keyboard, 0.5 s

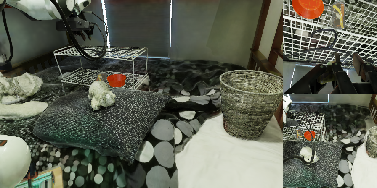R -295 177 982, 6 81 58, -100 1 9, 28. Camera 617, -2 47 88, 100 5 0

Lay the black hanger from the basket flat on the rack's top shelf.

> x1
